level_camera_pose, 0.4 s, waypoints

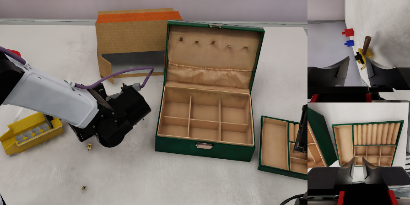R 344 643 447, 6 83 55, 97 8 -23, 25. L -199 619 538, -48 39 79, 30 91 -28, 53. Camera 699, 1 74 67, 100 -1 0
R586661362506583555597508477025 L450655385452539579530591472053

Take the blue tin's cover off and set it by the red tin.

R573644372506577563593519467026 L446645392459539583551585485054
